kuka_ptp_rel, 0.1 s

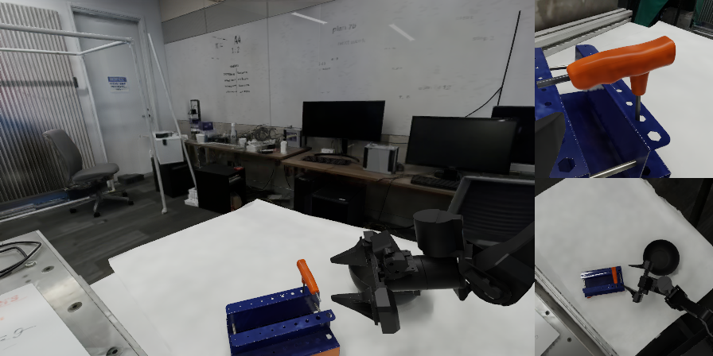R joints 11 111 46 50 -23 -15, 471 155 131, 81 54 -24, 58 -80 16, 86. Camera 250 522 475, 71 -63 -32, -67 -74 -3

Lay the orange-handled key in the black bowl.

PTP_REL {A1 0.06, A2 0.05, A3 -0.07, A4 0.24, A5 0.19, A6 0.07}
